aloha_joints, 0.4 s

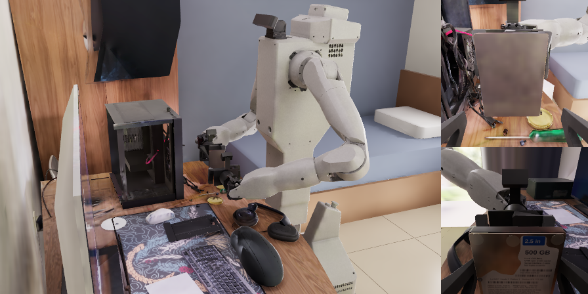R joints 2 -30 31 111 -24 -2 50, 389 58 198, 6 100 0, 100 -6 1, 70. L joints 11 58 -47 -102 49 -21 58, 391 111 168, -8 -100 0, -100 8 -1, 88. Camera 976 1695 883, -33 -88 -34, -94 35 0
[0.199, 1.020, -0.813, -1.779, 0.862, -0.371, 1.014, 0.98, 0.028, -0.521, 0.542, 1.930, -0.413, -0.033, 0.877, 0.78]

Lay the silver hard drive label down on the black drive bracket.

[0.198, 1.009, -0.816, -1.779, 0.854, -0.364, 1.004, 1.00, 0.027, -0.521, 0.542, 1.930, -0.412, -0.033, 0.877, 0.33]
